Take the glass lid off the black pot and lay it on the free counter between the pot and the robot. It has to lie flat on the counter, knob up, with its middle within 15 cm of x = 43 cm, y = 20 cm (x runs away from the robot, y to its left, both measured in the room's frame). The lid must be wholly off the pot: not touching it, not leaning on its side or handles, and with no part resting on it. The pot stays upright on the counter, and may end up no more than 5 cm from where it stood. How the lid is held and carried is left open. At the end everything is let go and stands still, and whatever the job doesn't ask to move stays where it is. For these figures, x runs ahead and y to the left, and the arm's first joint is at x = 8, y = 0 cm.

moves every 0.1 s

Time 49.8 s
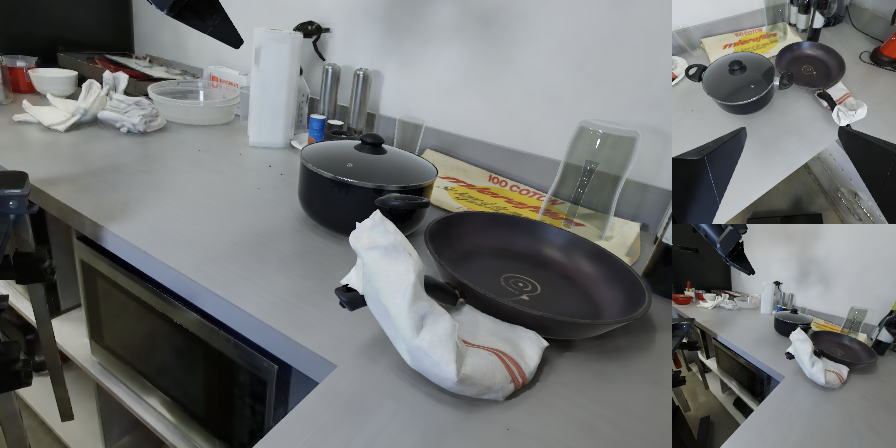C525 R474510382569566529540498408086

R503502506
R507503512500499499500
R515507524501497498500
R521510534502495498500
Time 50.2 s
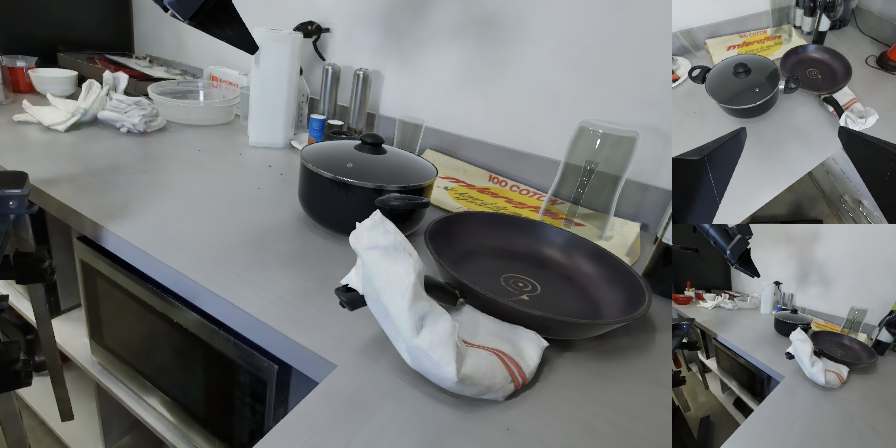C525 R478512389569565531543498410086

R528515546502494498500
R532516551502494498500
R534517554502493497500
R534518553502493497500
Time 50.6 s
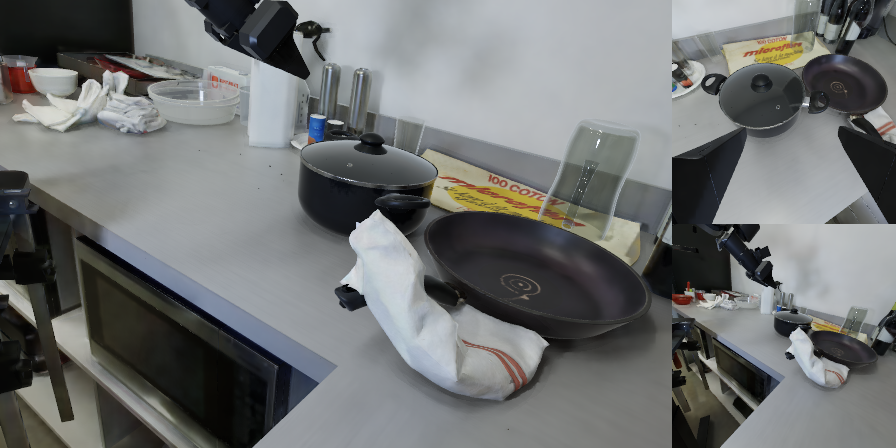C525 R491520410568562539551499414086

R535519552502493497500
R535520552502493497500
R535521549502493497500
R535522546502494497500
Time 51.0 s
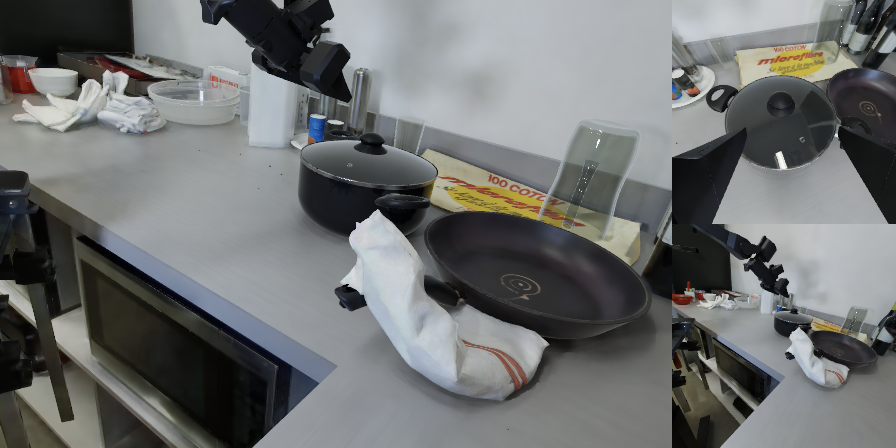C525 R505529430566559547559499419086

R530520536501496498500
R525517528
R518511517
R513508511
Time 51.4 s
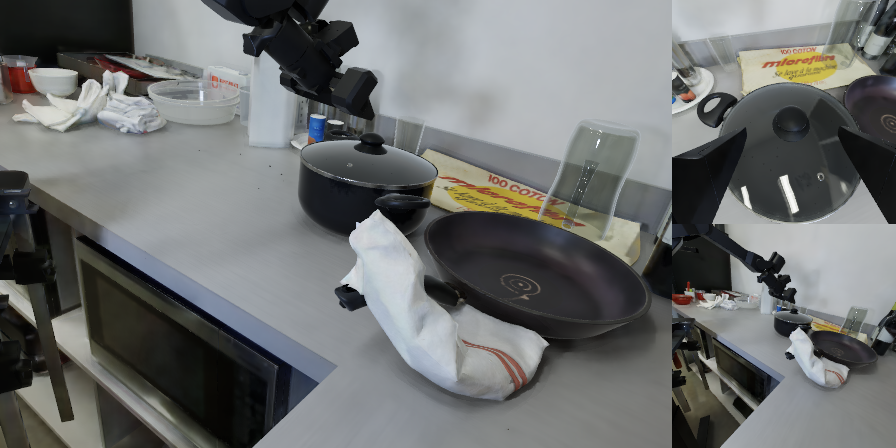C525 R514536440565558549561498421086

R506503505
R502500501
R500499499
hold
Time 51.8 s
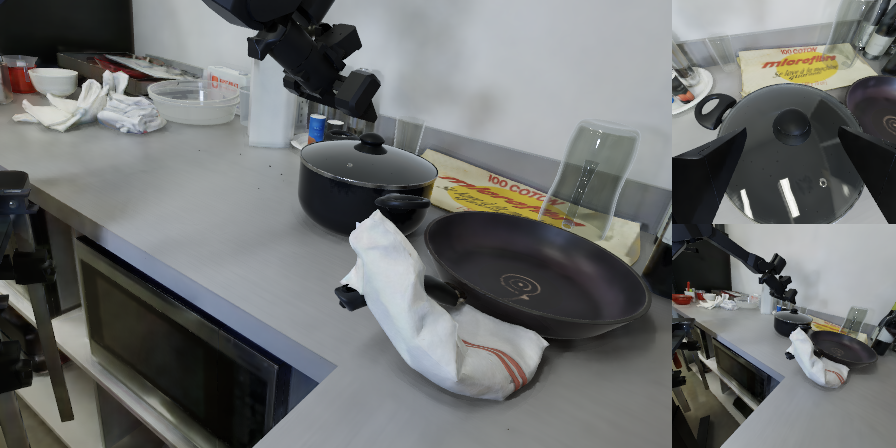C525 R514537441565558549561498421086

hold
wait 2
R503503502
R506506504
R512514507
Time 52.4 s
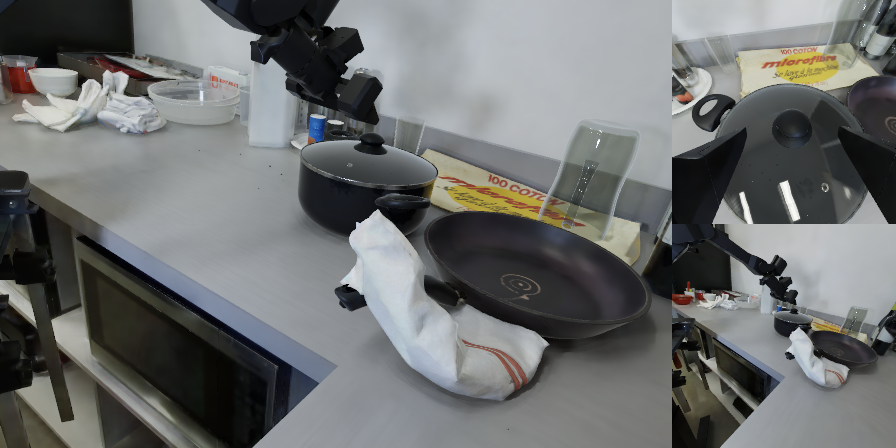C525 R516538442565558549561498421086

R517520509
R517522510
R515520510
R512515508
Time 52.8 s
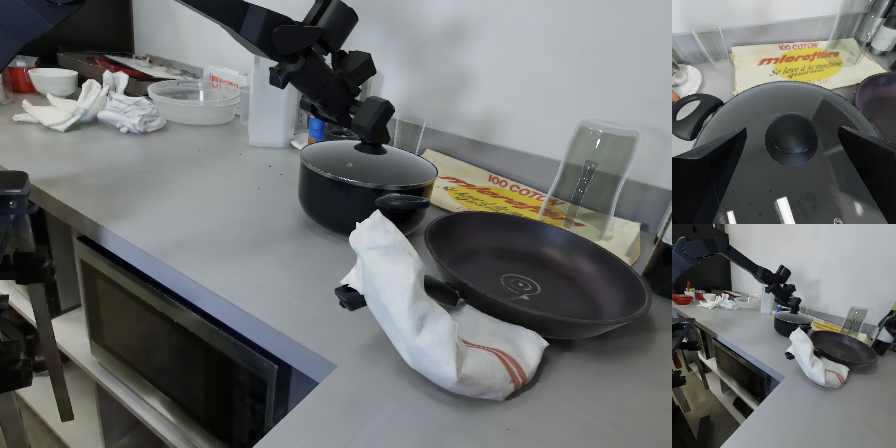C525 R522546446565558549561498421086

R510512507
R507508504500500500484
R504505503500500500484
R502504501500500500460
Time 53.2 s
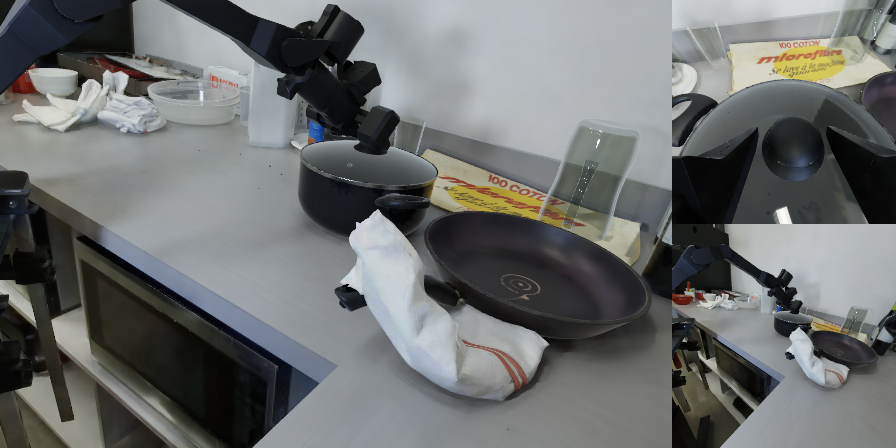C525 R525549447565558549561498421060

R501502501500500500460
R500501500500500500460
R500501500500500500460
R501501499500500501460
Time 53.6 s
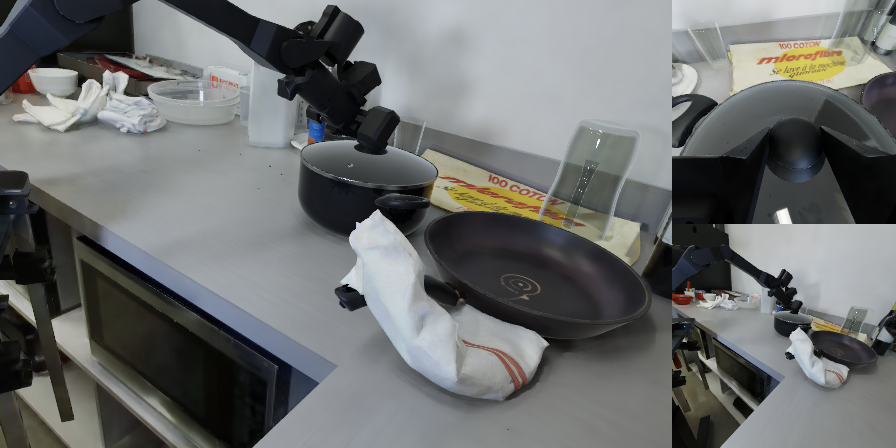C525 R525549448565558549561498421042

R501501499500500501460
hold
hold
R500495500
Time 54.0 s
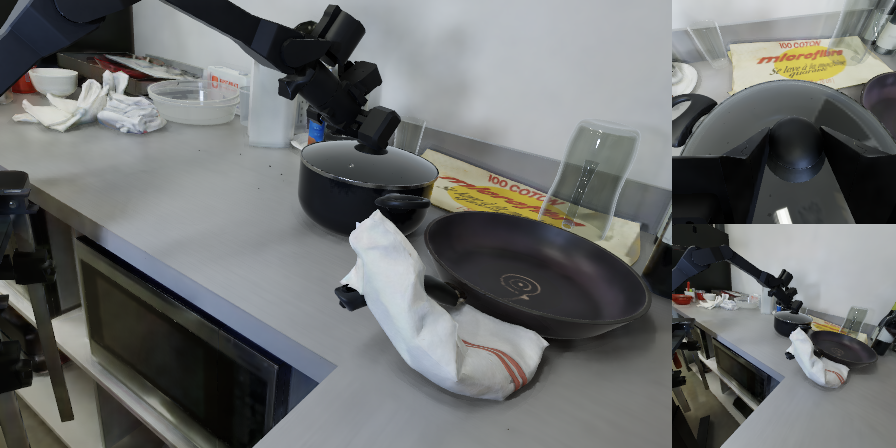C525 R525549448565558549561498421042

R500491500
R499478500
R498466500
R496466500
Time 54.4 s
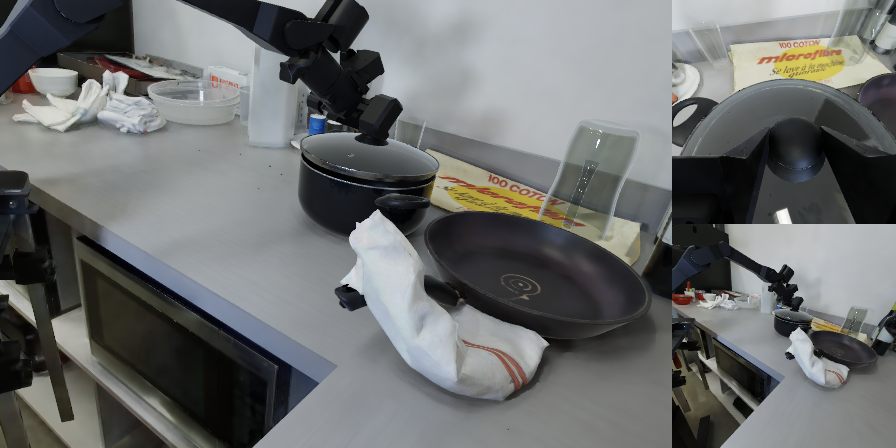C525 R524544447564560548561498421042

R494473499
R496485500
R499492501
R500493501
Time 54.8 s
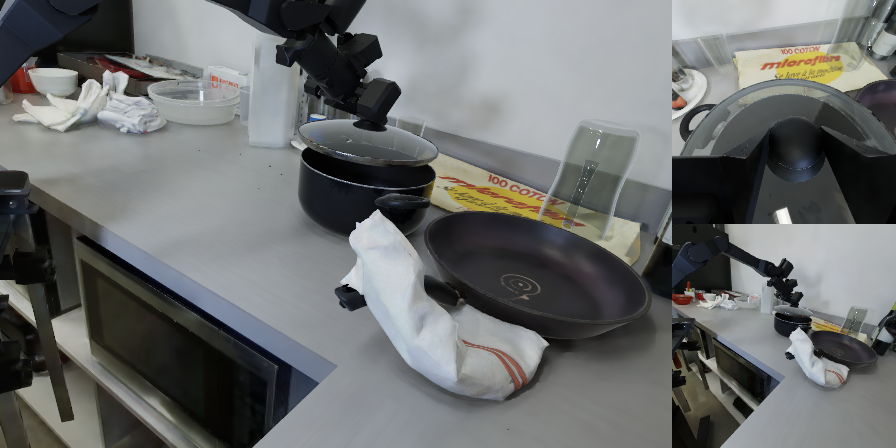C525 R523539447564560549562499421042

R501494500
R500494501
R500493501
R501494500
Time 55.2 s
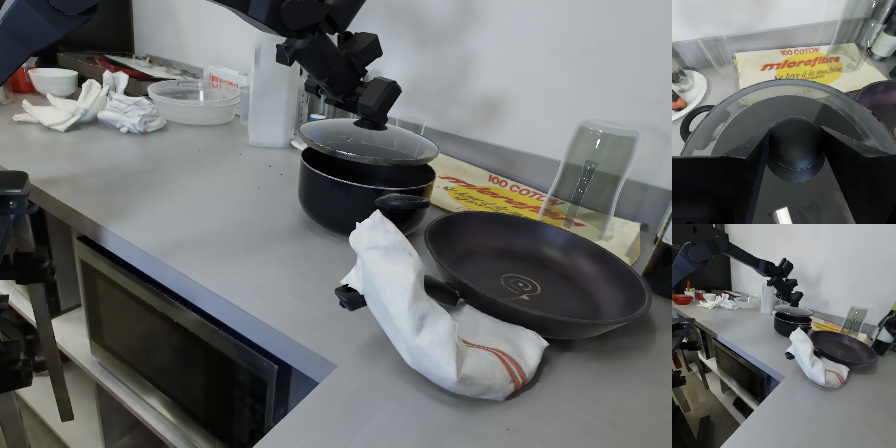C525 R523539447564560549561499421042

R500497500
hold
hold
hold
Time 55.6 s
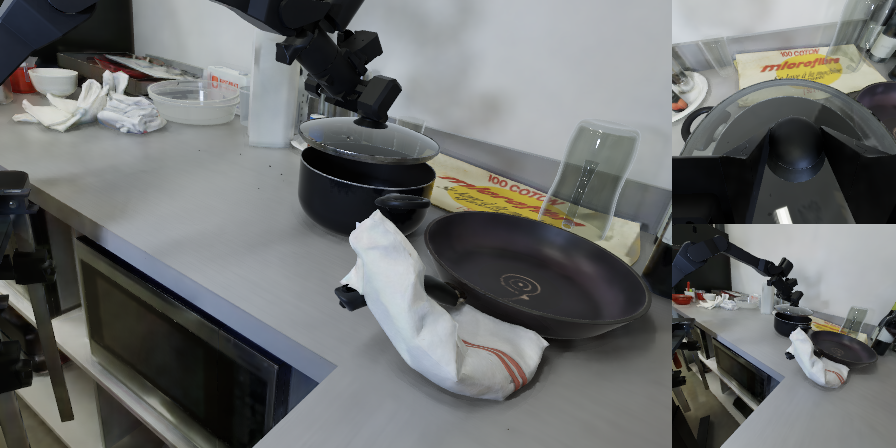C525 R523538447564559549561499421042

hold
R494498499
R488496497500499499490
R472493495500496500490
R460491494500494500490
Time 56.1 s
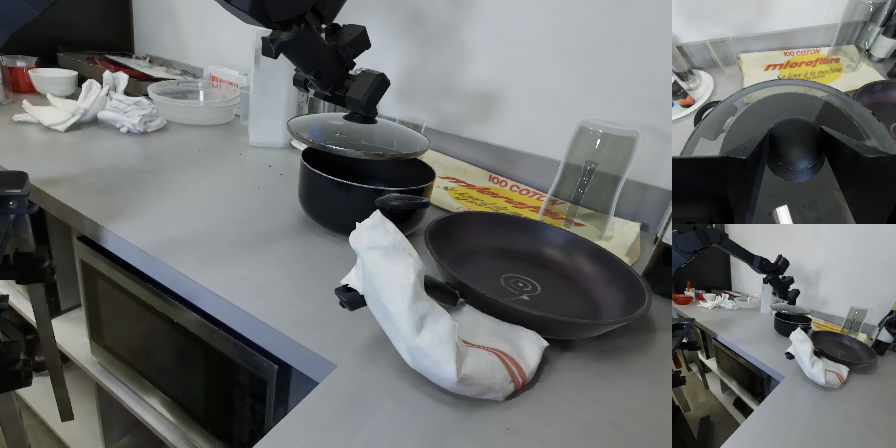C525 R518536446564559550562499422042

R447492492500493500490
R441492491500493500490
R439494489500492500490
R438496489500492500490
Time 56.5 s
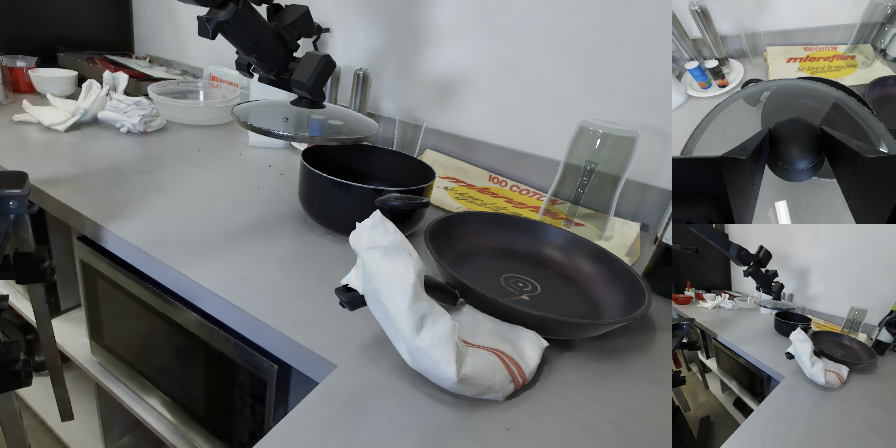C525 R492532442558559557571499429042

R438499489500492500490
R439502489500493500490
R439507489500493500490
R440512489500492500490
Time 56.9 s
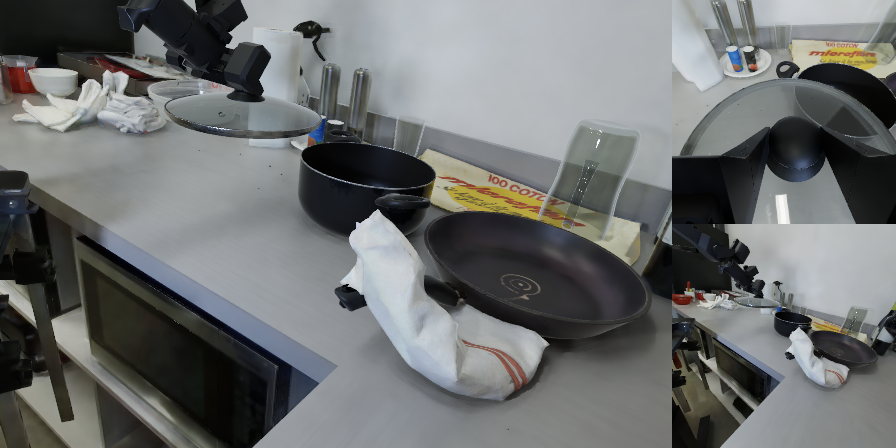C525 R467532438551558563578499438042

R448527491500492500490
R455539492500492500490
R473553494499496500490
R487559497
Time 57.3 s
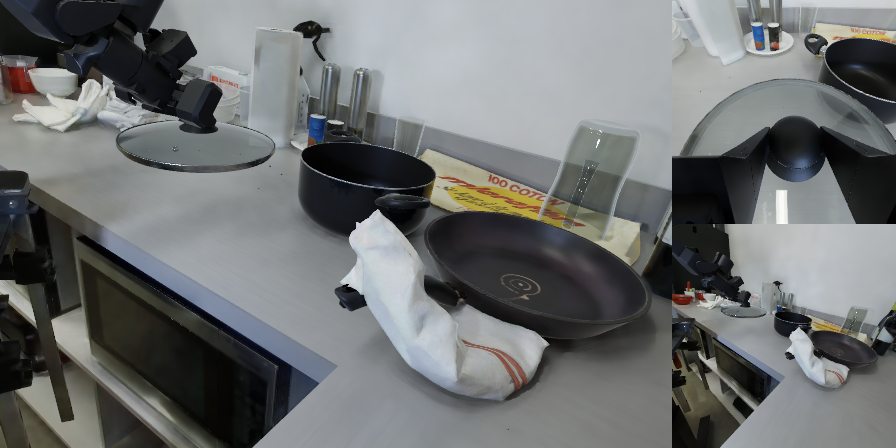C525 R451549435546558567583498444042

R497556499
R499552499
R499542500
R499536500
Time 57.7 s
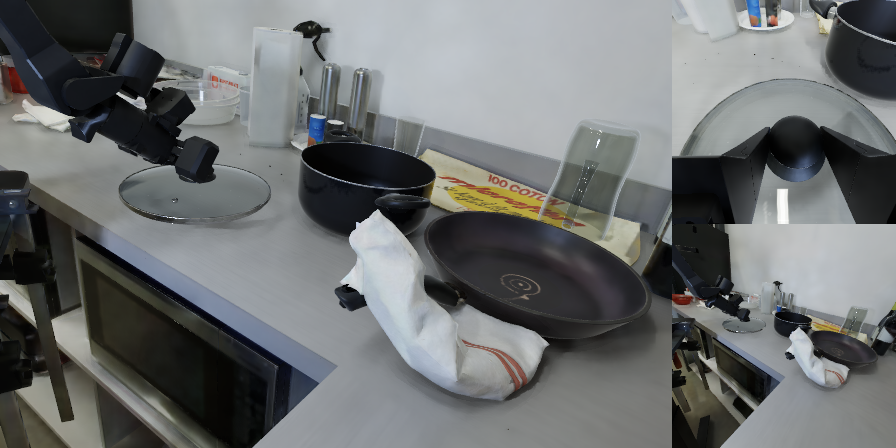C525 R451567435547558567583498444042

R500525500
R499520499
R500514499
R500511499
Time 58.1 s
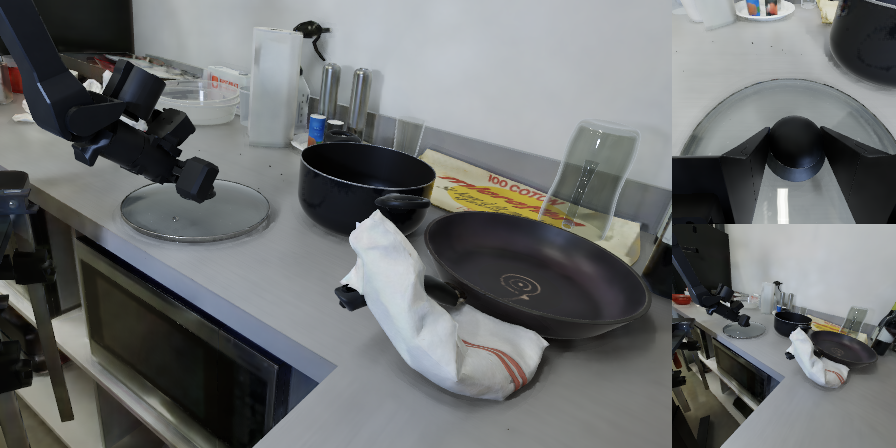C525 R451574435547558567583498444042

R499506500
R499504499
R498503499
R498503499
R499503498
R500503498
R499503499
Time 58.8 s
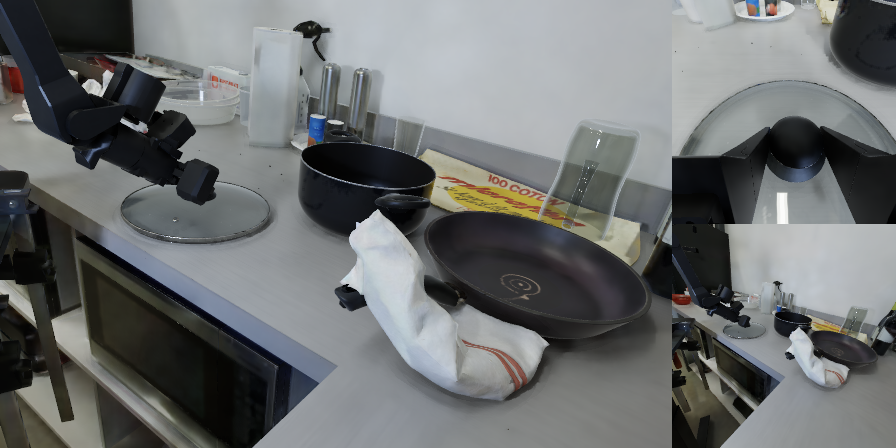C525 R451574435547557567583498444042

R499502499
R499502499
R499502499
hold
R499500500500499500540
R500498499500500500540
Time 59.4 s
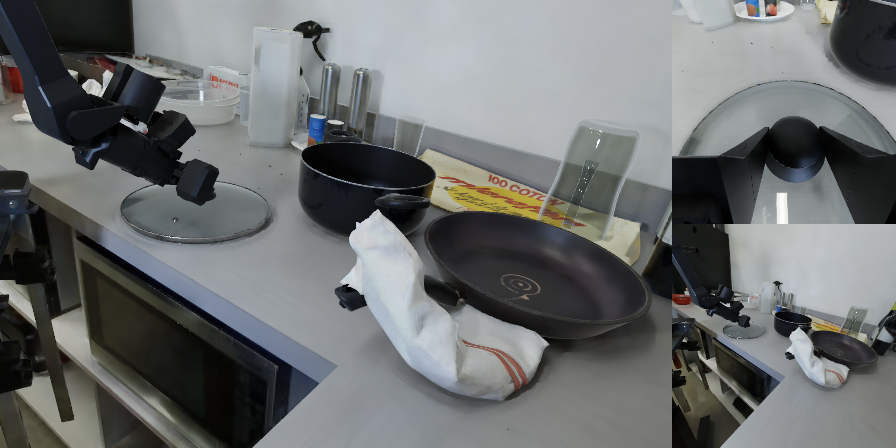C525 R451575435547557567583498444053

R499494498500500501540
R498489497500500500521
R495479492
R491472488
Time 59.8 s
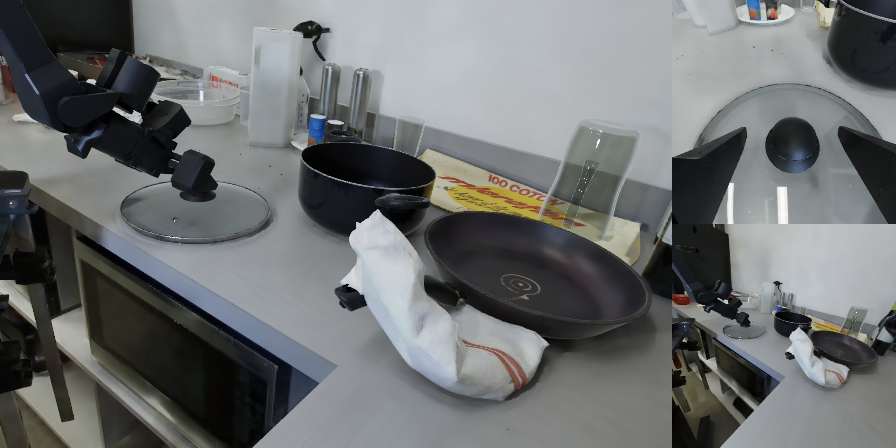C525 R450571433546558567583498444086

R487467481
R484464476
R486472481
R491483487
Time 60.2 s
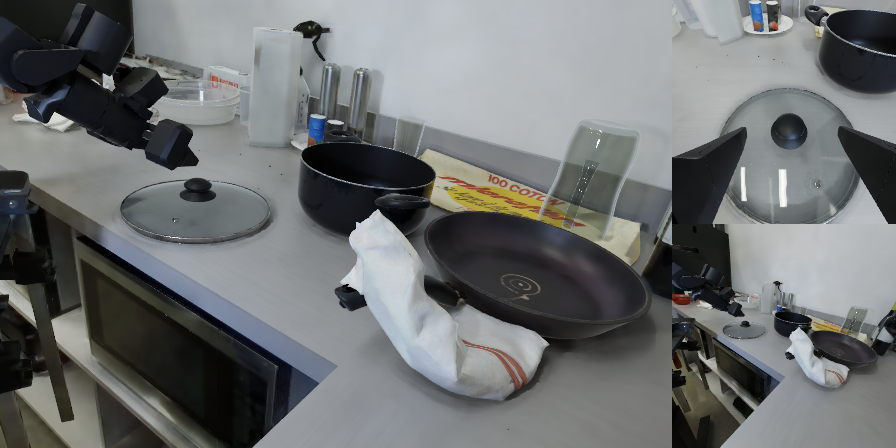C525 R444558425546558567583498444086

R496491494
R499496498
hold
R501498501
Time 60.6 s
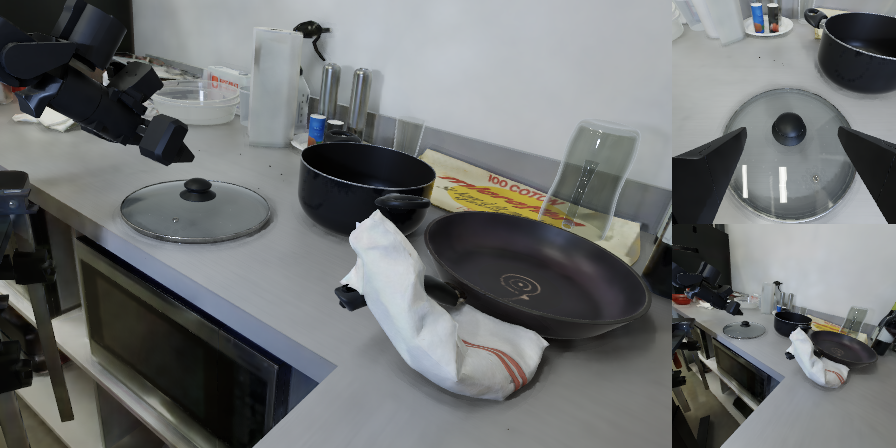C525 R443556424546558567583498444086

R500498501
hold
hold
hold
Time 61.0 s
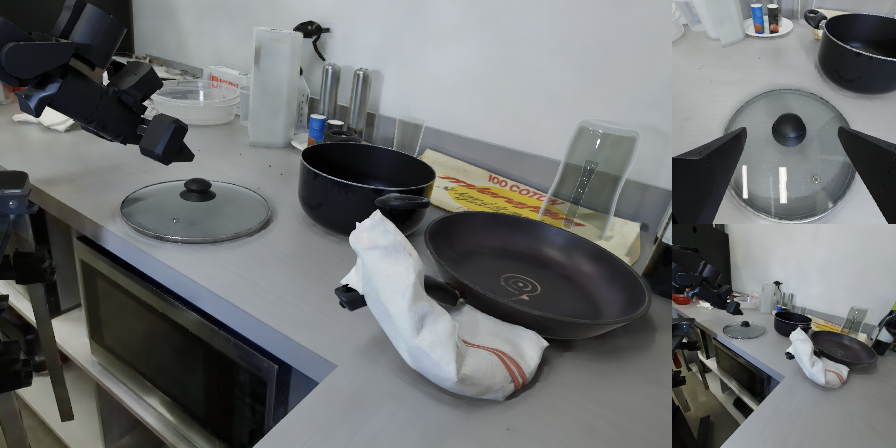C525 R443556424546558567583498444086

hold
hold
hold
hold
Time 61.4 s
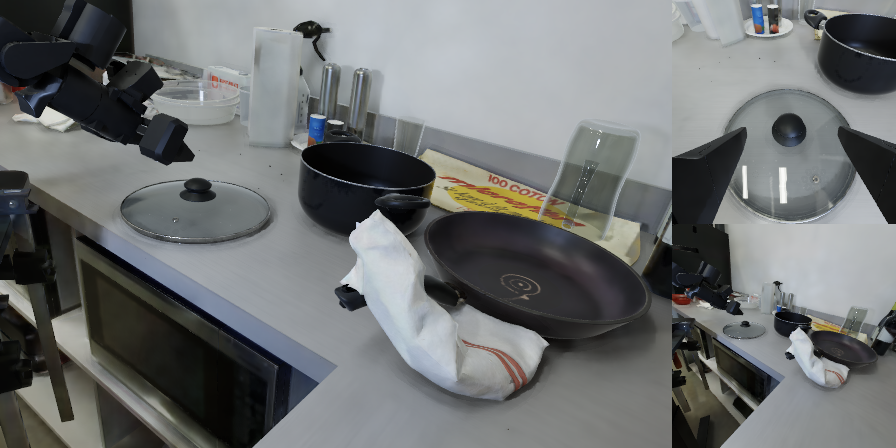C525 R443556424546557567583498444086

hold
hold
hold
hold
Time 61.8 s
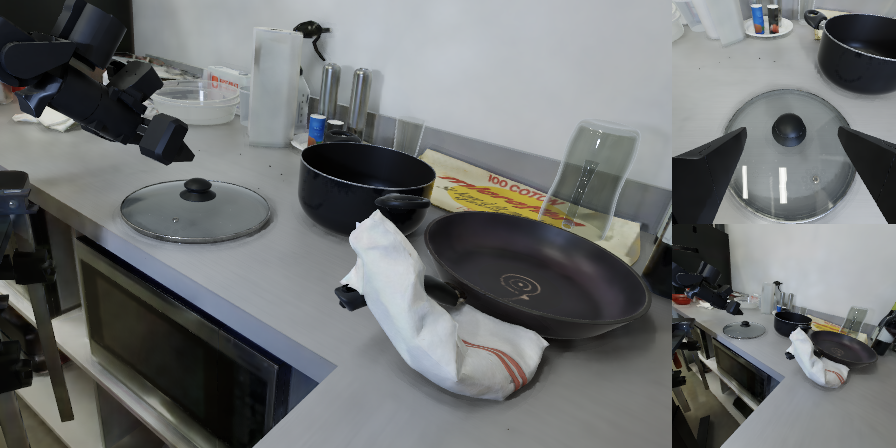C525 R443556424546557567583498444086

done
